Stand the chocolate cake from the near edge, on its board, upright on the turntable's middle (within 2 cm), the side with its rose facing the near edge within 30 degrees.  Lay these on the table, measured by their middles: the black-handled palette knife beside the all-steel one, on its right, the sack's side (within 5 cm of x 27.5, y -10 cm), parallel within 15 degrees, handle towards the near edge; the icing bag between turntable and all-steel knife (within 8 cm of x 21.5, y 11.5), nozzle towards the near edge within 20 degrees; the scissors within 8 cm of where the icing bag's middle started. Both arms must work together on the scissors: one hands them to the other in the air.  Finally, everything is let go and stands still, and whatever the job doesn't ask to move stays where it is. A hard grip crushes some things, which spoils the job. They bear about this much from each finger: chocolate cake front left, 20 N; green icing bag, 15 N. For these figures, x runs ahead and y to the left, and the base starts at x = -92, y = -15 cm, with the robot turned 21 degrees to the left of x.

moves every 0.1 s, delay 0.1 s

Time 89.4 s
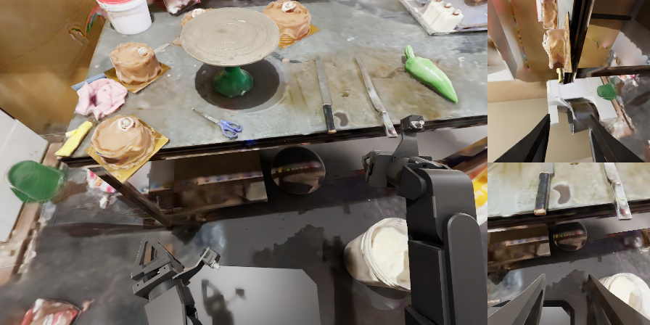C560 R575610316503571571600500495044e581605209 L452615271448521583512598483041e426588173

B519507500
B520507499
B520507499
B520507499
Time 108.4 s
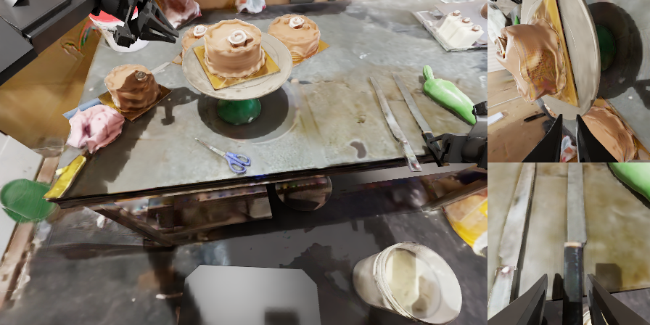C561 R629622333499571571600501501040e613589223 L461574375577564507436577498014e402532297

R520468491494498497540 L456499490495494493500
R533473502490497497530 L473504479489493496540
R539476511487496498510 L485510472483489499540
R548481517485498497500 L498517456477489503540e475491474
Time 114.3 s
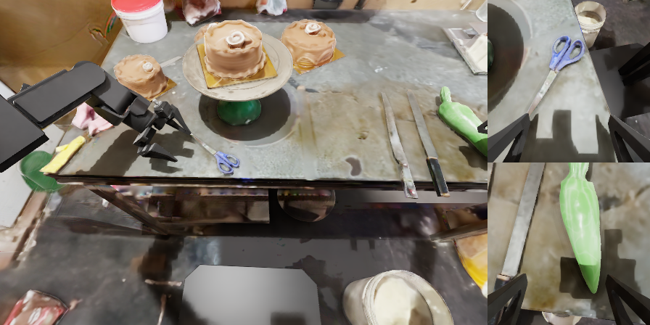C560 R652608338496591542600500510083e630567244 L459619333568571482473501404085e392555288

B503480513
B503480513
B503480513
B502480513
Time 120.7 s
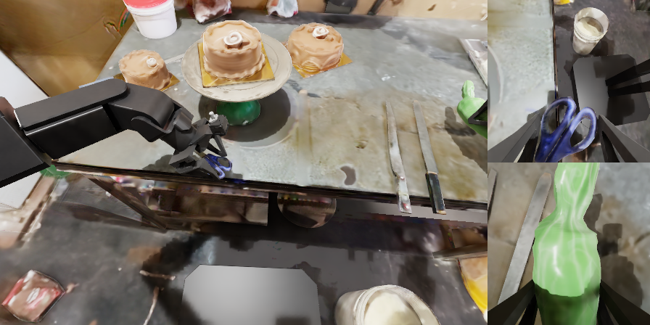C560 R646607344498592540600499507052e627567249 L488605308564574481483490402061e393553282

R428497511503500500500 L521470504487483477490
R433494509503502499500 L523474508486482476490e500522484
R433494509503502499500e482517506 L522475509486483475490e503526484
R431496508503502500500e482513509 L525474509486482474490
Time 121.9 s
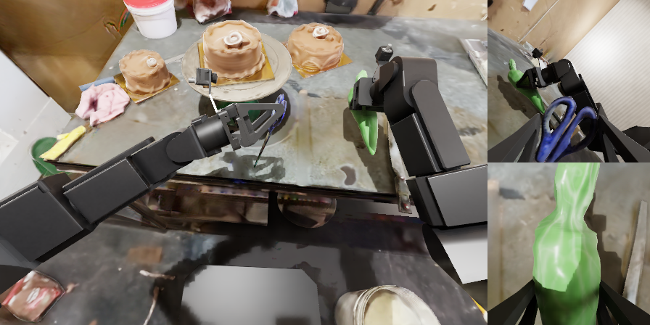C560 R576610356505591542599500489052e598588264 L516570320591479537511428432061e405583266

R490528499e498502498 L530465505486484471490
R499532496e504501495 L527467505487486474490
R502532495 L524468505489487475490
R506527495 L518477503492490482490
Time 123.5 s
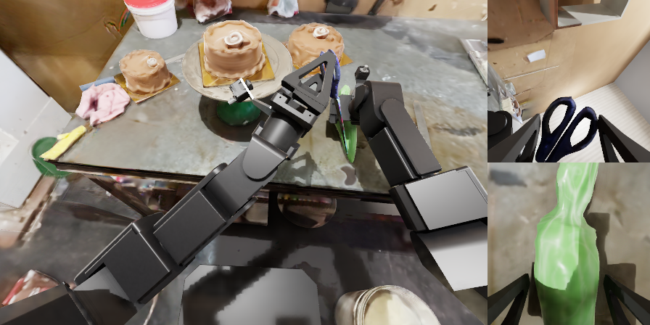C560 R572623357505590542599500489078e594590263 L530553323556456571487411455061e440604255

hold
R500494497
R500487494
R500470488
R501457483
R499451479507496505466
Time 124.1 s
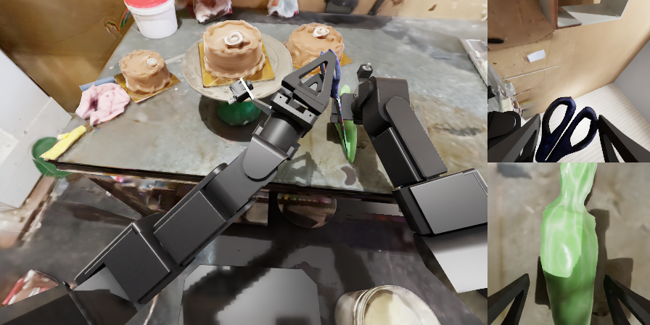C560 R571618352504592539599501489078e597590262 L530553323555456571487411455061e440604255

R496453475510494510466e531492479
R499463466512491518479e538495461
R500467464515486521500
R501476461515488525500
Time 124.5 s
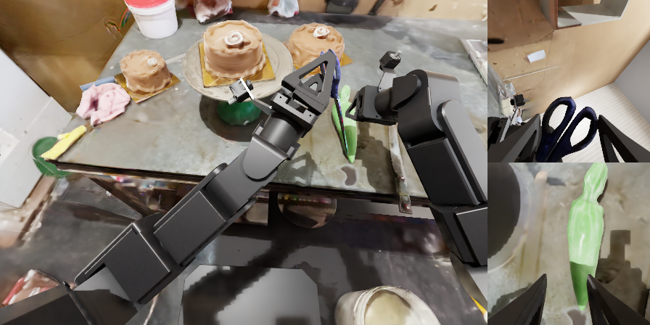C560 R567602342479584549597523503043e607588251 L530553323555456571487411455061e440604255

R500479462516488527500
R503481464515488527500e513501438
R506485464514489526500e509499445
R507488466513489525500
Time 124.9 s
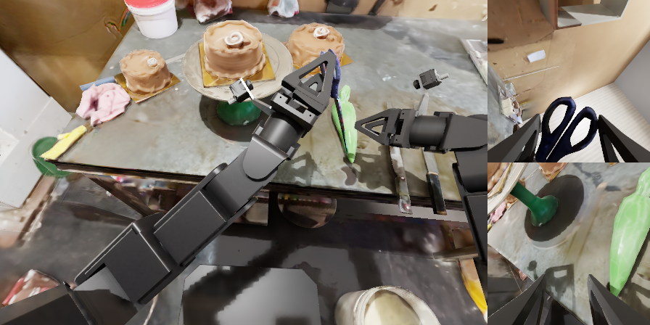C560 R563593326436552557576556533044e611591226 L530553323555456571487411455061e440604255

R506493467511489527500
R504494470511489527500
R501495473511489527500
R490494481510489527500
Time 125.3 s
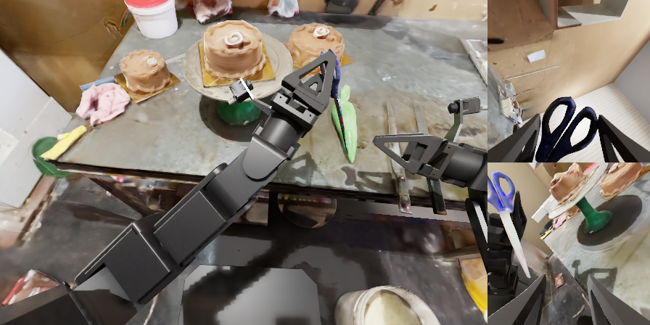C560 R561584310412508547540568562044e610591213 L530553323555456571487411455061e440604255

R482493489508489526500
R468490499508488524500
R461485509509489521500
R468483513508492516500
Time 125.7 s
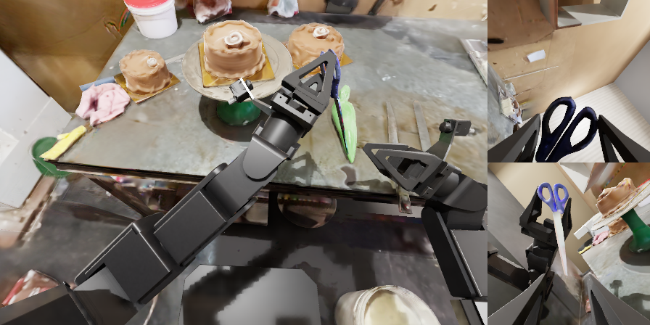C560 R554580304410470531504566575044e603597215 L530553323555456571487411455061e440604255

R477490510505494510500
R490497506502497505500
R495499505
R497499503
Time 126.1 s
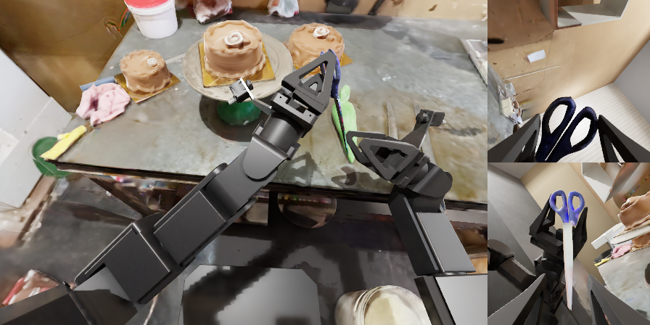C560 R546576307412457522491560579044e597600223 L530553323555456571487411455061e440604255

R498498503
R497498503
R497499503
R498499503
R499499502
hold
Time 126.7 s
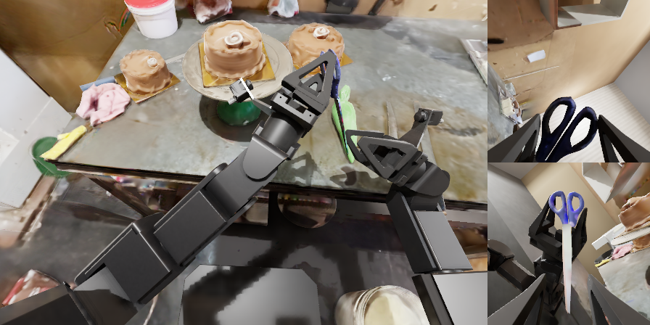C560 R546576307413457522490560579044e596601224 L530553323555456571487411455061e440604255

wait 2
R494495503
R489490506501500500500
R481485506503499500500
R476481505504499500500
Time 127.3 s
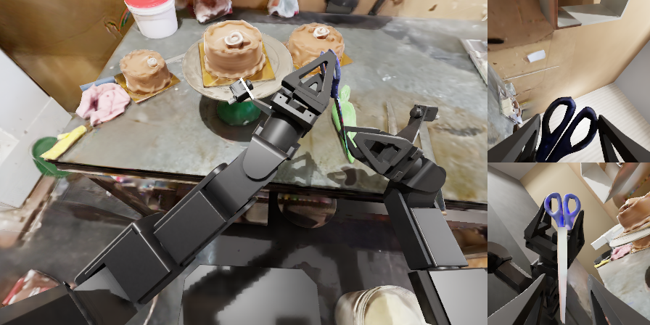C560 R544576309413457522490561579044e595601225 L530553323555456571487411455061e440604255

R479484502503499500500
R485487499
R493493498
R497495497
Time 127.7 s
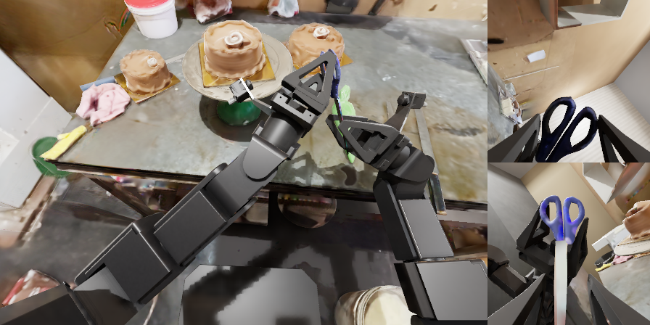C560 R537571312412457521490559580044e590603229 L530553323555456571487411455061e440604255

R498496497
R498497498
R498497498
R498497498
R499497498
hold
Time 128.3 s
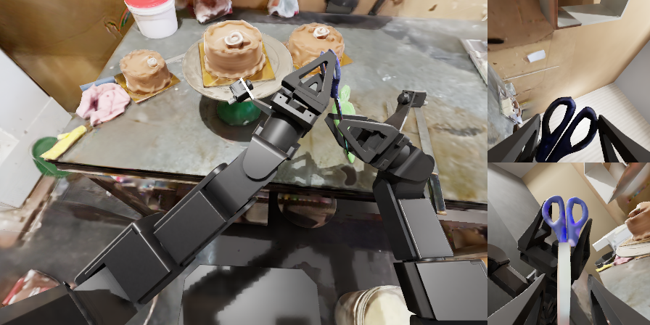C560 R536570311412456520490558580044e590603229 L530553323555456571487411455061e440604255

hold
hold
R500500500500500500461
R500501500500500500461
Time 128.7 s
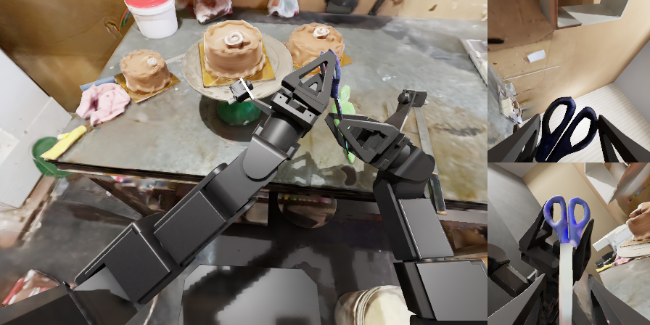C560 R536570311412456520490558581037e590603229 L530553323555456571487411455061e440604255

R500501500500500500475
R500501500500500500495
R500501500500500500495
R500501500500500500495
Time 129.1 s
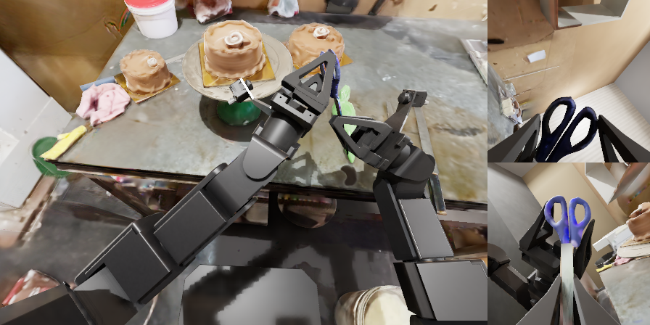C560 R536570311412456520490558581011e590603229 L530553323555456571487411455061e440604255

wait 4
L500500500500500500530
L500500500500500500530
L500501500500500500522
hold
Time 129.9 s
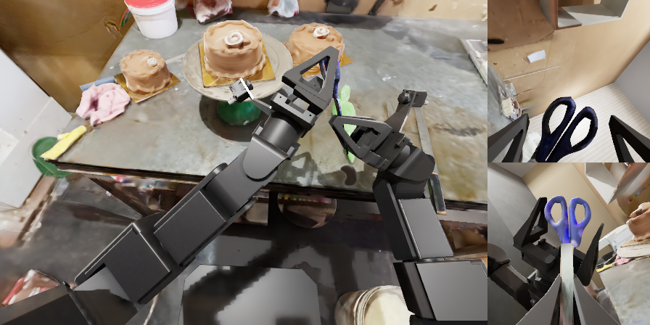C560 R536570311412456520490558581011e590603229 L530553323555456571487411455088e440604255

hold
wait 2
R507500503 L494500498
R513500505 L488500495
R530501513499502499490 L474500491
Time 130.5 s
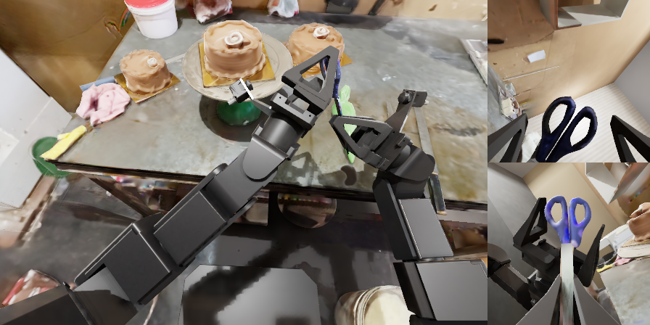C560 R537569311413456520489558581011e591603229 L530553323555456571487411455089e439604255

R545504518498503497490 L463502488
R555513520494509489490 L466503490
R559518520491515484490 L477501492
R564523515489519479490 L488498495
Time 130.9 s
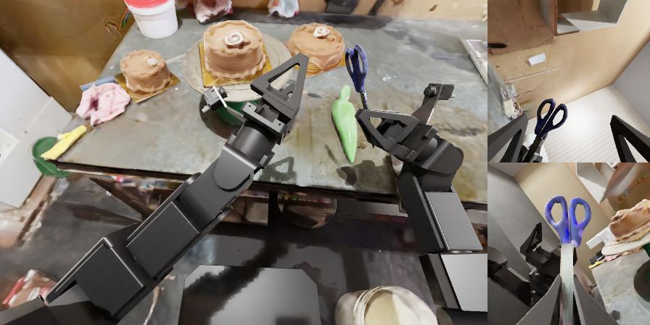C560 R552571317411464527499562578011e600598230 L520553320554456572487411456089e431604250

R567529513486522476490 L493500498
R570529509486523476490 L495502500
R568523509488521476490 L496502500
R567520509488521476490 L496503500
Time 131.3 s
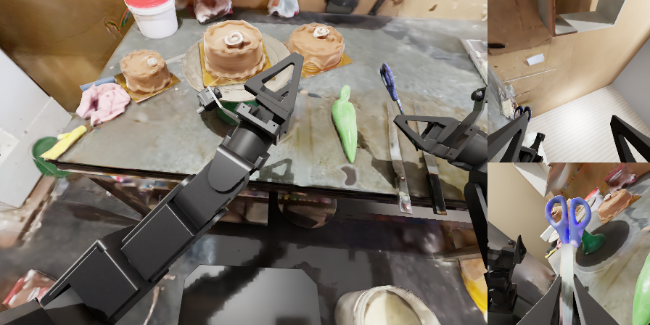C560 R577584324418502557542570558011e613590221 L518553319554456571486412455089e430604249

R567520510488521476490 L496502500
R565520508488520476490 L497502500
R565520509488520476490 L498501500
R565519509488520476490
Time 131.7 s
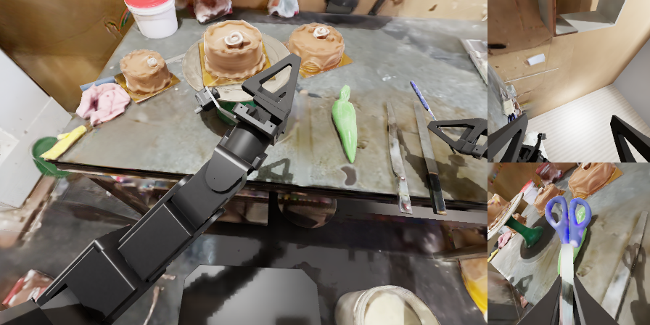C560 R604595328446540574577558525011e621582216 L517553319555456571487411455089e429603249

R565519509488520476490
R564519511488520476490
R563520512487520477490
R559517514488519479490
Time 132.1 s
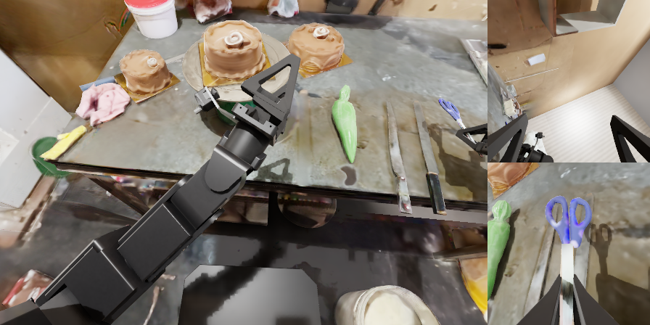C560 R630605331489567573595528489011e626577218 L517553319555456571487411455089e429603249

R556517512489517481490
R541522508492512487490
R529526504494508492490
R517531499496505496490
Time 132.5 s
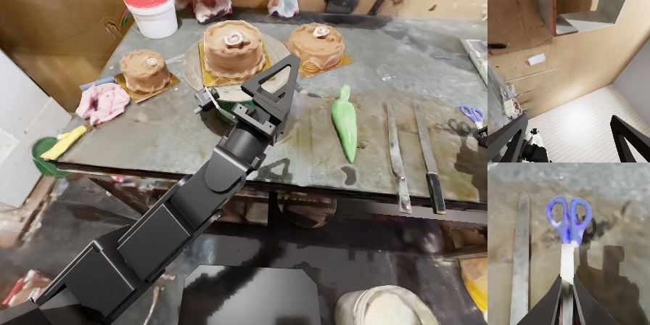C560 R648613335519575563594503467011e627575227 L517553319555456571487411455089e428603249

R507533499498502499490
R502529498
R502521497
R505509499
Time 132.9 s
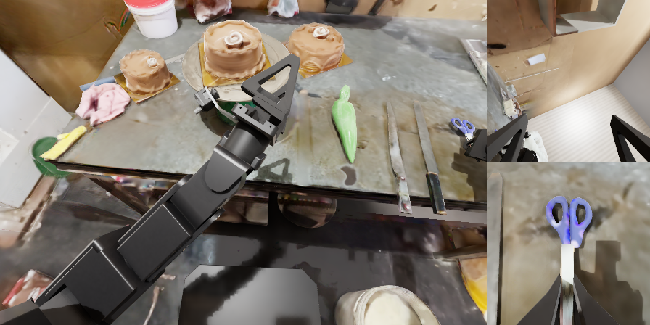C560 R650623335523576561594500465011e626576229 L517553319555456571487411455089e428603249

R504505500
R502503500
R502502500
R502502499
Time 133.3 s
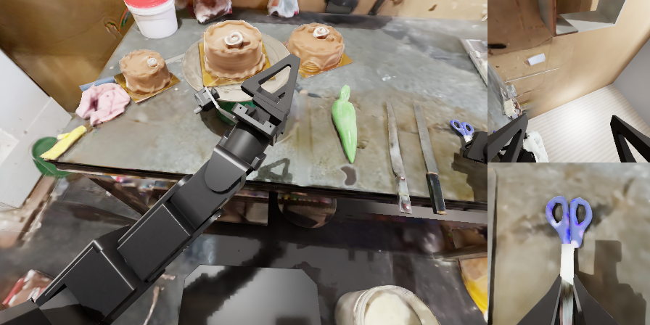C560 R651625334523576561593500464011e625577230 L517553319555456571487411455089e428603249

R502502499
R501502499
R502502499
R501502499
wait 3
R500501500500500500520
R500501500500500500520
R500501500500500500516
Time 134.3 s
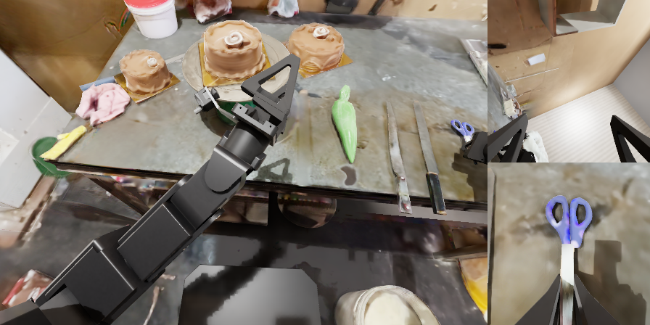C560 R651625334523576560593500464020e625577230 L517553319555456571487411455089e428603249

hold
hold
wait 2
R499494498
R498490495
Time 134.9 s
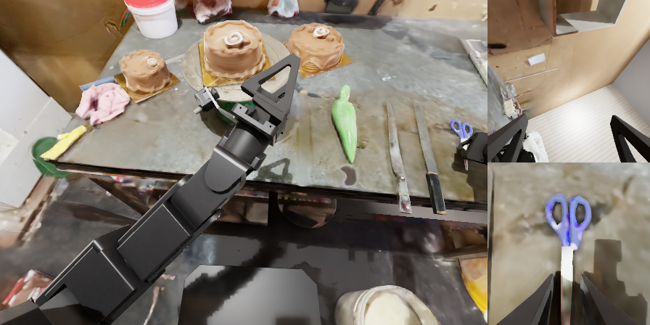C560 R651626334523576560593500464028e625577229 L517553319555456571487411455089e428603249

R496476490
R495465484
R496453475502500499531
R493445472502499499531
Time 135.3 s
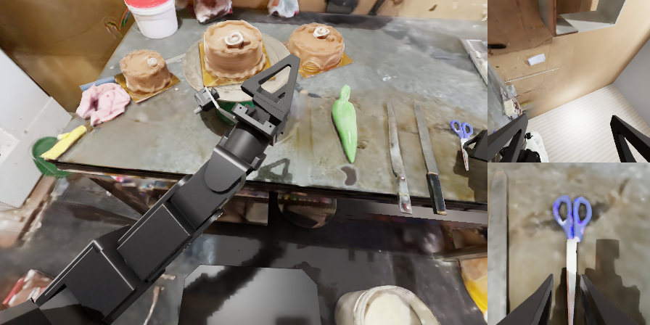C560 R649620331523577559593500464028e626576226 L517553319555456571487411455089e428603249

R490448475503498498519
R490454478503498498500
R491469484502498499500
R495479489
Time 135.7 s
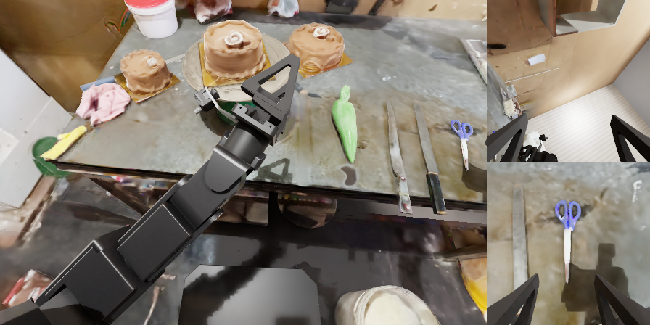C560 R646602320524577560593500463059e630571215 L517553319555456571487411455089e428603249

R498488495
R500493497
R501495498
R501496498
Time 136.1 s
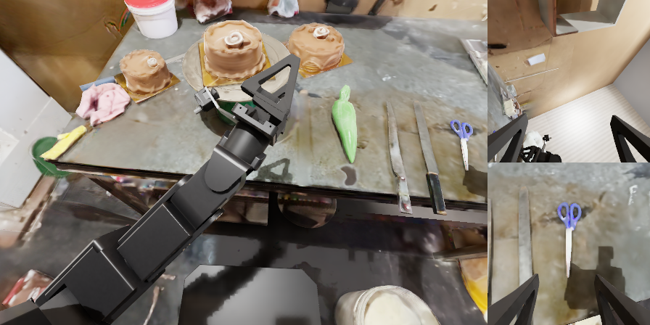C560 R644599319524576560593500464059e630570213 L517553319555456571487411455089e428603249

R501495498
R501497498
hold
hold
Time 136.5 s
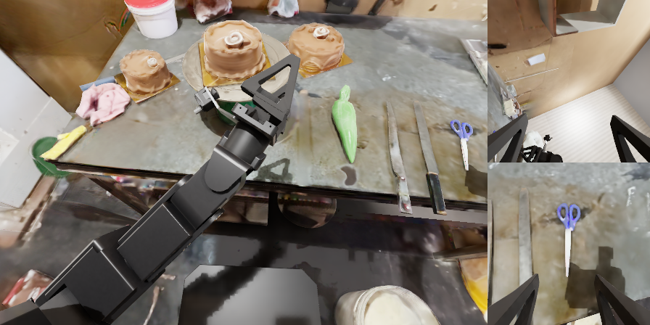C560 R645598319524576561593500464059e631569212 L517553319555456571487411455089e428603249

hold
hold
hold
hold
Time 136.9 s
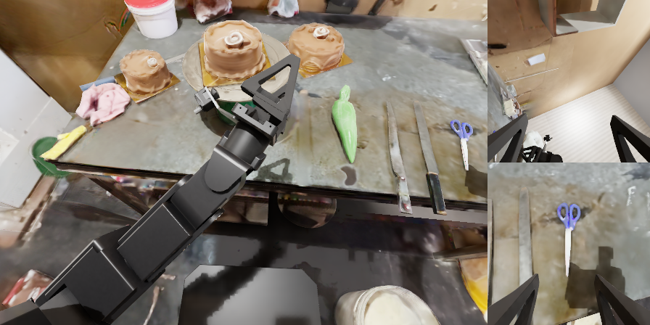C560 R645598319524576561593500464059e631569212 L517553319555456571487411455089e428603249

hold
hold
hold
hold
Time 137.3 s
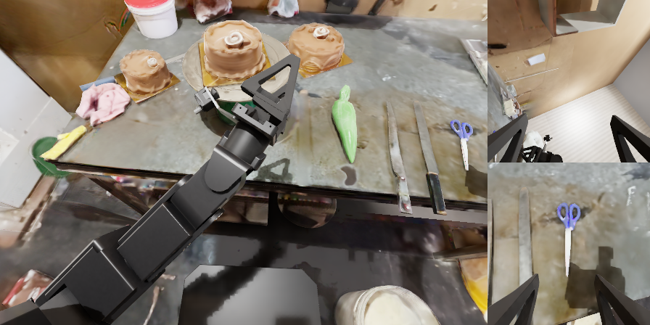C560 R645598318524576561593500464059e631569212 L517553319555456571487411455089e428603249

hold
hold
hold
hold
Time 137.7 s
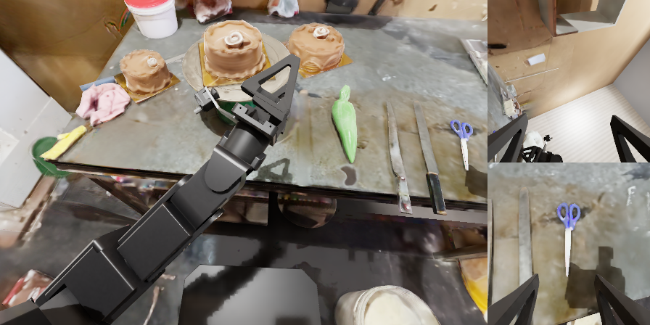C560 R645598318524576561593500464059e631569212 L517553319555456571487411455089e428603249

done
